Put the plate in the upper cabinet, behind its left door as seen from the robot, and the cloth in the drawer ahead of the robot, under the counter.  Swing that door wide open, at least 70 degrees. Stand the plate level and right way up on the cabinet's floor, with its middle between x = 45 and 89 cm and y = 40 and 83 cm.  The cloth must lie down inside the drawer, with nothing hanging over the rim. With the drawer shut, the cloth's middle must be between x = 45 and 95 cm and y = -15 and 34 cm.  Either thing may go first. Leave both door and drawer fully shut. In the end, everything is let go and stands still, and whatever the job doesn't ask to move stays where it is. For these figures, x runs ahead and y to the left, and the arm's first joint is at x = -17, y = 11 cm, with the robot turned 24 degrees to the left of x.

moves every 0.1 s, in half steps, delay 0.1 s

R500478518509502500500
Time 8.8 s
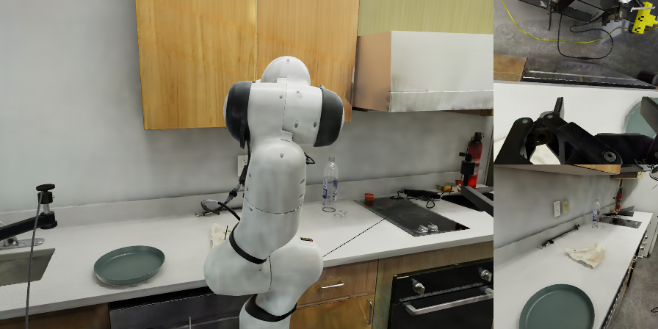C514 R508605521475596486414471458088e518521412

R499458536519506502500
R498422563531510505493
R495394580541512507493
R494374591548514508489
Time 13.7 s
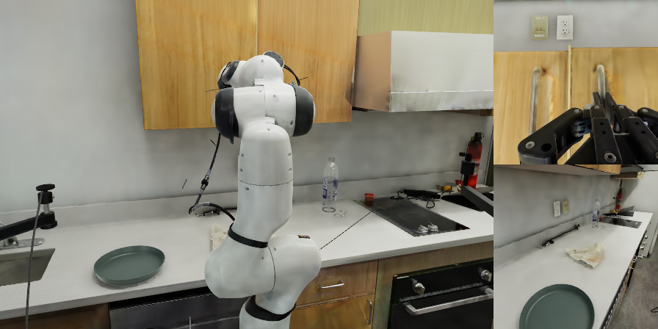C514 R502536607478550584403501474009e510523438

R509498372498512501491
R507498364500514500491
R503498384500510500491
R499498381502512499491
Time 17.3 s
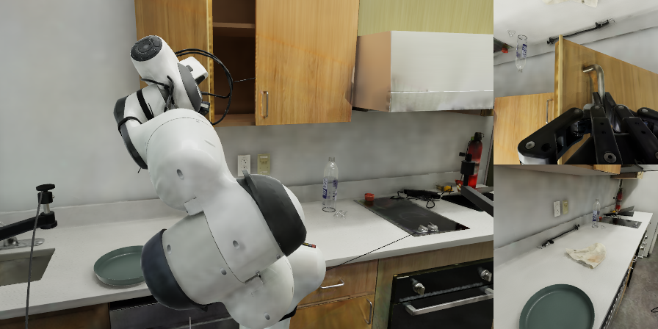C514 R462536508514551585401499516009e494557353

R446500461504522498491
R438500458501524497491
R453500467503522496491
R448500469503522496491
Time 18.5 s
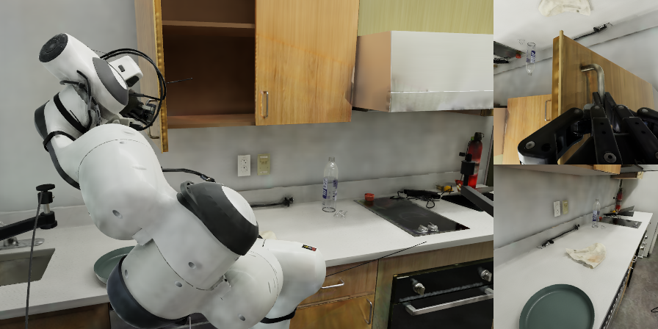C514 R433535493525550583405500530009e480562355

R484502490502516499491
R489502492500516500491
R492502493500514500491
R491502491500514500491
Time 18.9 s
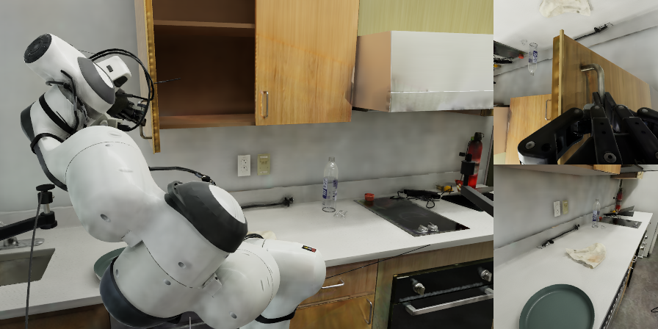C514 R429535492528550582405500532009e477562357

R491502491500514500491
R489502490502514499491
R491502491502514499491
R496502491502514499491
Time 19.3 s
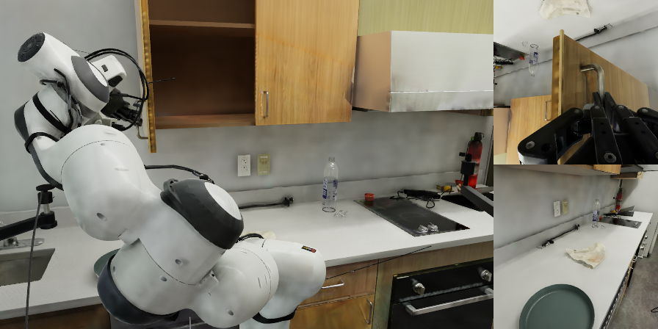C514 R427535491528551582406500533009e476562357

R503502492502514499491
R506502495502514499491
R508502494502512499491
R508502494502512499491
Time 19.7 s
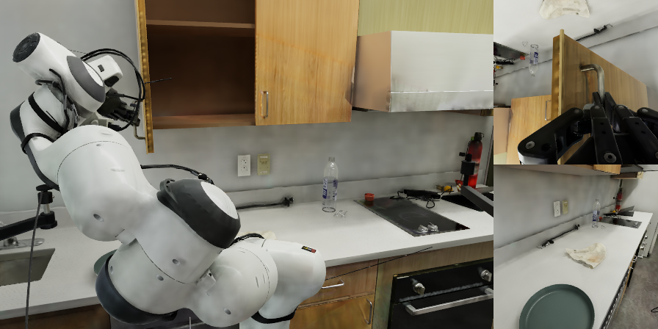C514 R425535491529550581406500533009e475562358

R508502494502512499491
R508502494502512499491
R509502496502512499491
R508502494502512499524
R508502494502512499524
R508502494502512499523
R513506499502514499514
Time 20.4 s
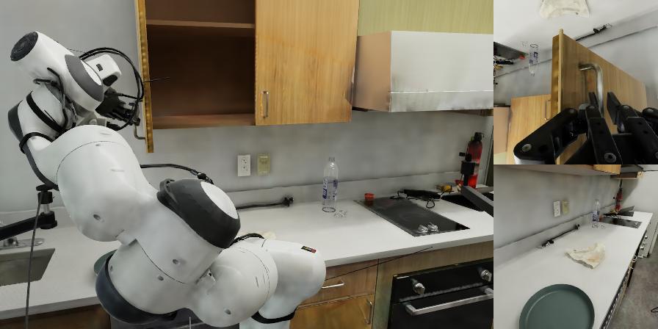C514 R425535490529550582406500533022e475562358

R508508485502512499506
R498506468503510496500
R499504441503508496500
R505504420505506496500
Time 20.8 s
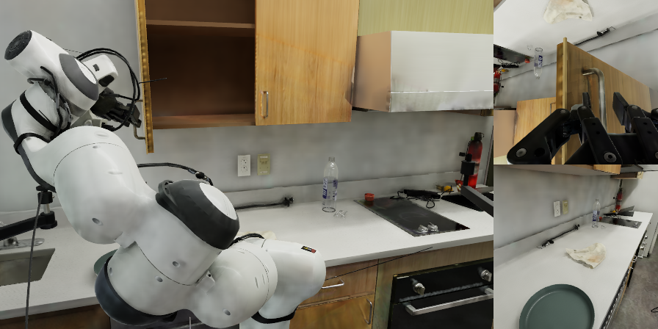C514 R425536486531552580407500537032e475563357

R510506413
R534514418502502504500
R558518426502502508500
R578522439499502512500
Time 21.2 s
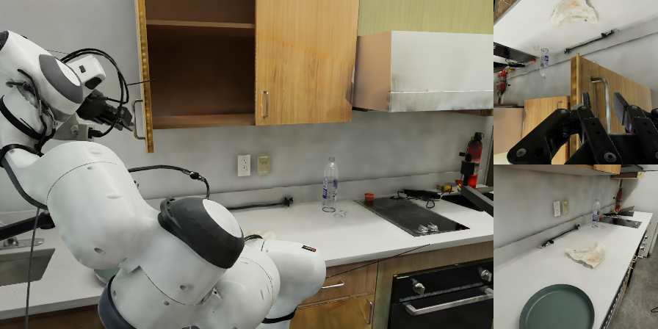C514 R425536474533551580408500538032e477567353

R593530472496502515500
R601536499496504520500
R606542519495504522500
R584538524497502517500
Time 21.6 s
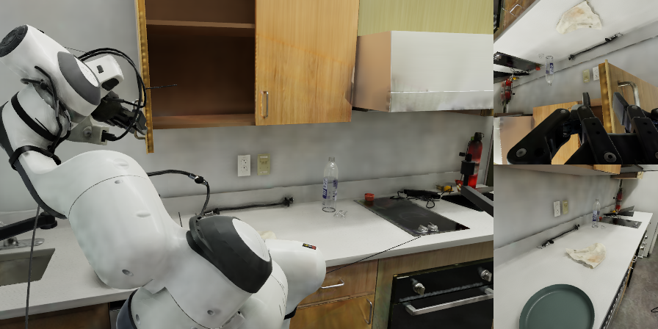C514 R436538468531555578409495540032e485571348

R580538529498500519500e558514477
R578538530499500521500e563514479
R588540532498500523500
R573534528500498518500
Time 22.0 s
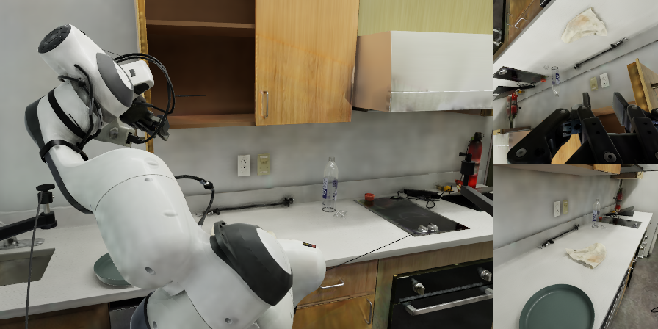C514 R448541471528560575411488543032e491572346

R574536530500498518500
R577540532500498520500
R586544537499498521500e570514485
R570540531500498518500e567510488
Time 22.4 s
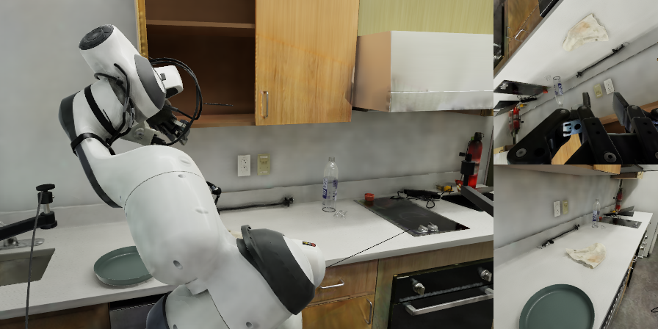C514 R459545474523565573413480545032e497572344

R564550536497494517500
R561556544495492518500
R568564554495492518500
R555556547495494513500
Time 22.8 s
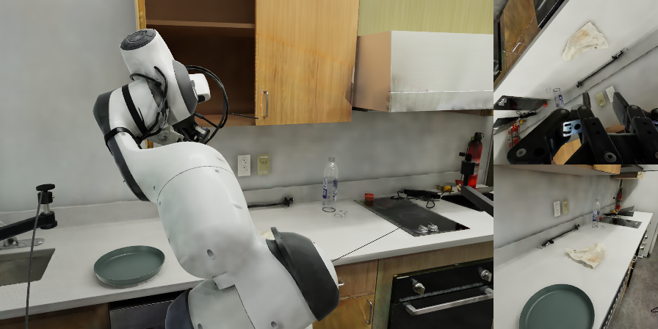C514 R468550478515570570415473545032e504572344

R540566552493488510500e559486503
R527572558491482509500e558476510
R521582568489478510500
R512572558490480507500
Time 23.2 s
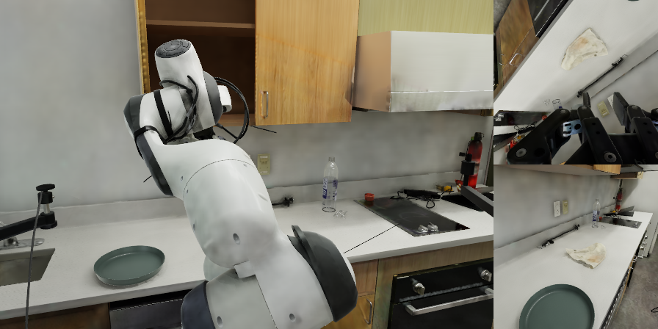C514 R475557484508573567416468544032e509571344

R496576562487478506500
R481580562487476506500
R471586569486472507500
R472574557487476506500
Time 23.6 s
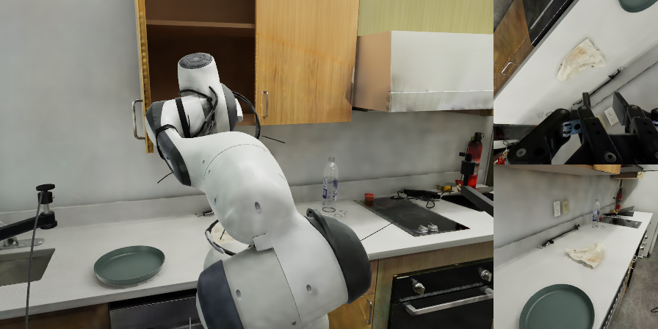C514 R476566492500577563414468540032e513565347

R465576558486474504500
R458578557486472504500
R452584562485470505500
R459574550486474504500
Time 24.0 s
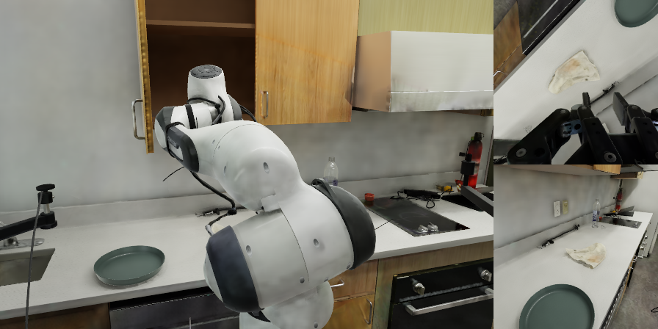C514 R473574499493581558411468534032e515556352

R458576553486474504505
R455578554486472504505
R450584559485470505500
R456574547486476504500
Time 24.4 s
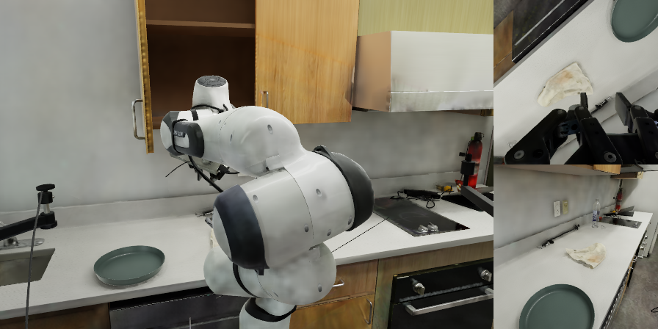C514 R469583507486585551409469527038e517546361

R455576550486476504500
R451576552486474504500
R448578558487472506500
R454564548489476505500
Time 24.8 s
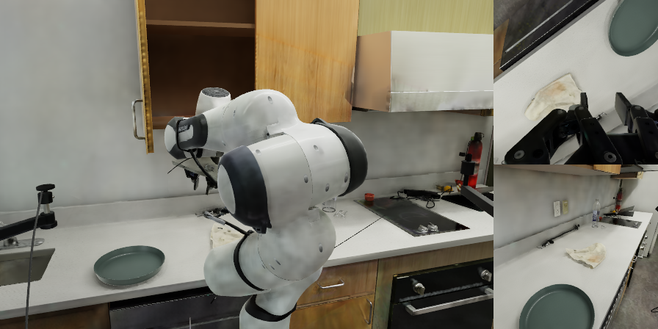C514 R465592513481588544407469520038e518536372

R453568551486476504500
R450570554486474504500
R446576559485470505500
R453564551489476505500
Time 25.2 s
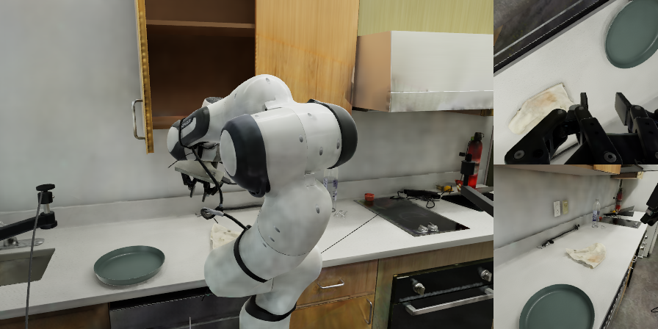C514 R460601520475590536406469513038e517528385

R452568553488476503500
R450572554488474503500
R448578558486472504500
R455566550489478505500
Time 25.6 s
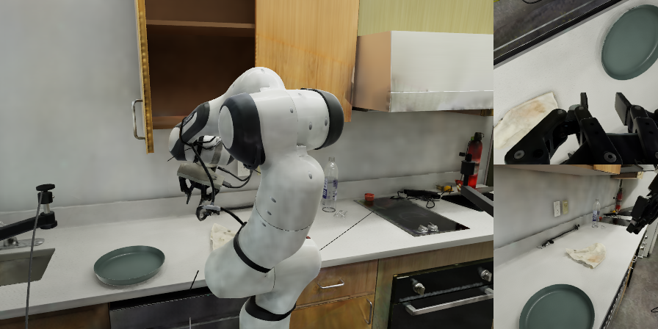C514 R456609527470591527406468505038e516523401

R454570553489478505500
R451572556488476503500
R448578560488472503500
R456568547490478502500
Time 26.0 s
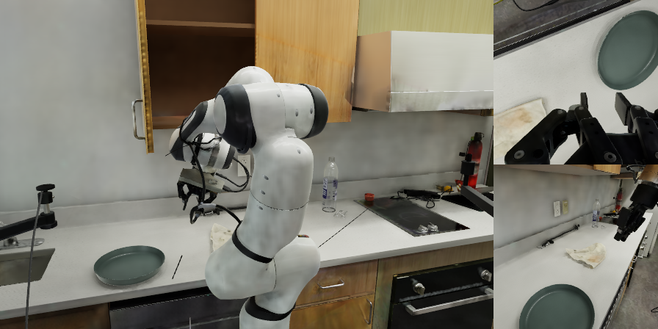C514 R451617534466592519406465499038e512521416

R456572547487476501505
R454574548486476502505
R449578552484472503500
R458566542488478503500
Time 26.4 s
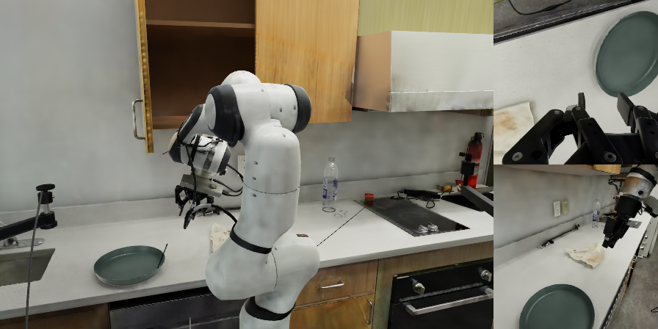C514 R446626542463592510407464492043e506521431

R454572544488478503500
R452578543487476501500
R448582544486474502500
R458570537487478501500
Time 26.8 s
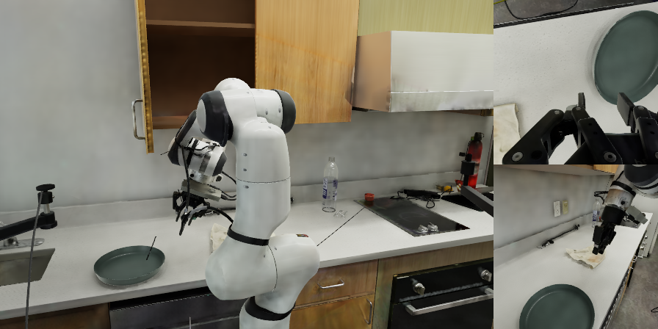C514 R441634548461592501409462485043e500525444

R452576529490482502500
R448582520492484502500
R440588513492486502500
R445574506494488501500
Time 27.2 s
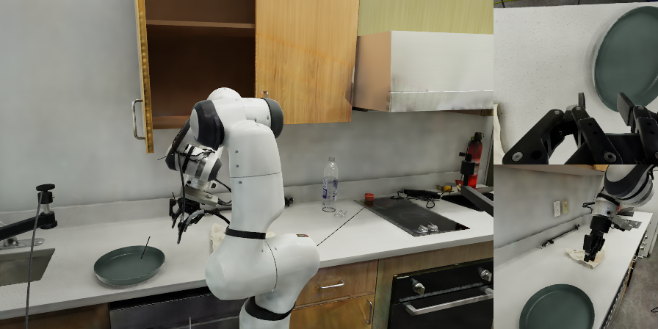C514 R436644553461592494410460480043e495530455

R446570497496490502500
R449562491498494501500
R452556487
R457552489
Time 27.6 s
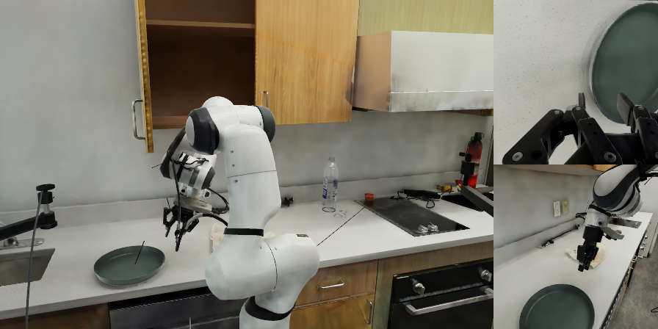C514 R430652554461591490411459479043e491535462

R462546489
R472538491
R474534492
R477532493
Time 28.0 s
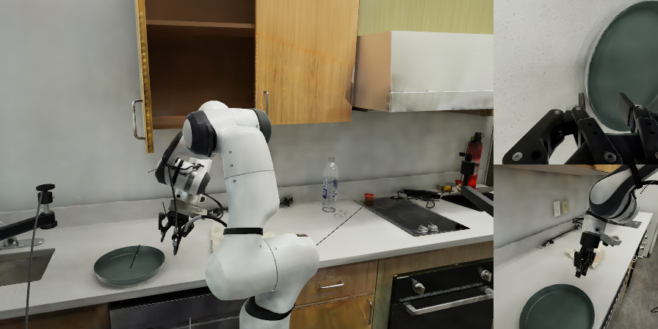C514 R426656553460591489411459478043e489537464

R477532493
R476534491
R475536490
R478534491
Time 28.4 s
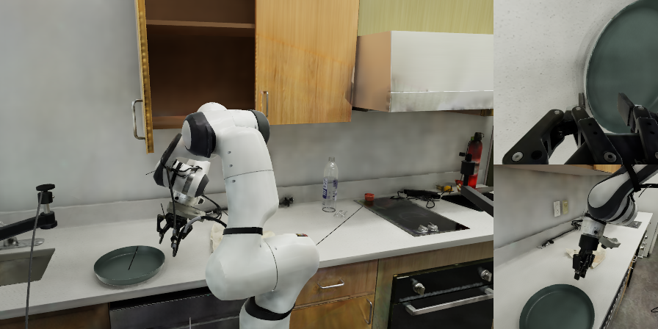C514 R424658553460591489411459478043e488538465

R481530491
R483524492
R486520493
R488518493
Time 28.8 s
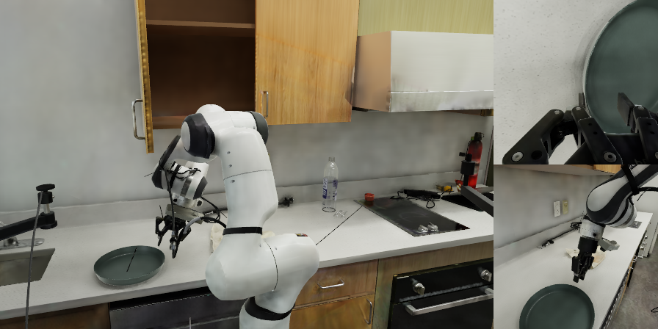C514 R423660552460591489411459478043e488538465

R488518493
R489520492
R491518491
R496514491
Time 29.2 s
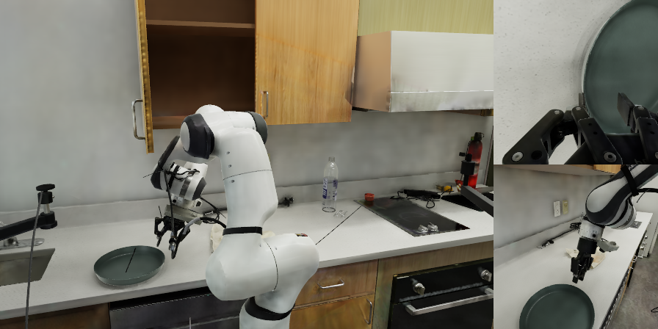C514 R422661552460591490411459478043e487539466

R501508493
R505502496
R507498497
R505496497
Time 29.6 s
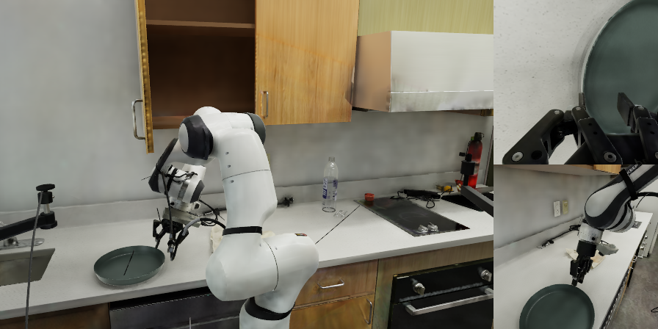C514 R421663552461591490411460478043e486539466

R505496496
R505494496
R505494497
R505494497
R504494498
R504494498
R502496499
hold
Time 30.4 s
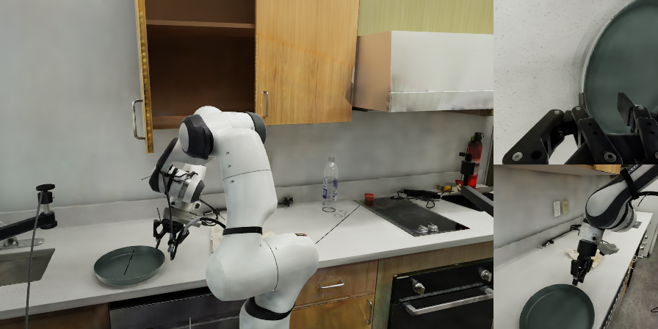C514 R421662552461591490411460477043e486539466

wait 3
R506516499
R513530499
R511546499
R505558502
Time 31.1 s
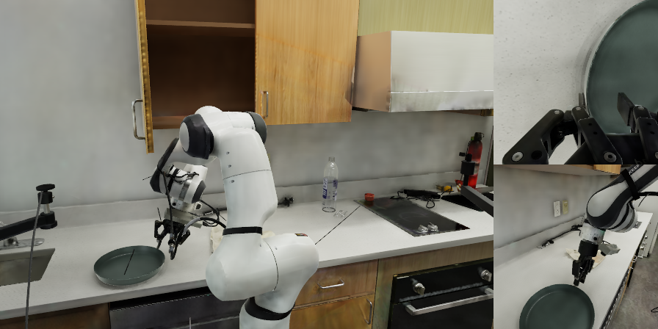C514 R423663551461591490411460478043e487539466

R493562503
R479562503
R473558504501500502494
R472552506501500502494
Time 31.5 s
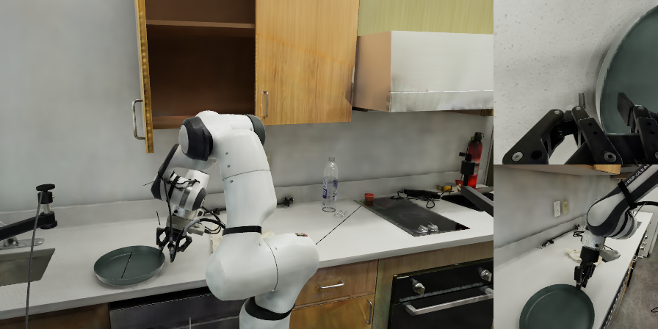C514 R423670550461592490411460478042e486541468

R477538508501500502460
R482524513501500502464
R485514516501500502466
R485510516501500502475
